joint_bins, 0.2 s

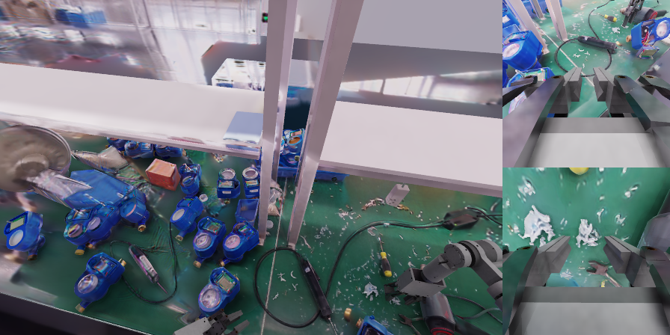R joints 87 -67 -82 -81 32 81 18, 377 -527 27, 0 0 -100, -21 -98 0, 51. L joints 85 83 -3 -99 43 59 -70, 278 24 176, 47 -60 -64, -79 -62 1, 17. Torso joints 88. Base. Camera 106 -2 954, 71 -1 -71, 0 -100 1

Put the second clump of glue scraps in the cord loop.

129 127 127 134 127 123 126 182 128 128 128 128 128 128 128 65 128 128 128 128
